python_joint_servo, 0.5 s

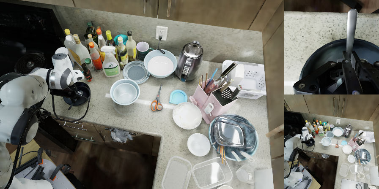R joints 0 24 29 -118 -14 125 8, 463 242 69, -22 -13 -97, -51 86 0, 10. Camera 325 -451 1223, 34 31 -89, 66 -75 -1
arm.servo_j([0.003, 0.413, 0.499, -2.064, -0.246, 2.188, 0.138])
arm.gripper.move(0.010)

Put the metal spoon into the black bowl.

arm.servo_j([0.002, 0.413, 0.498, -2.062, -0.246, 2.184, 0.137])
arm.gripper.move(0.003)
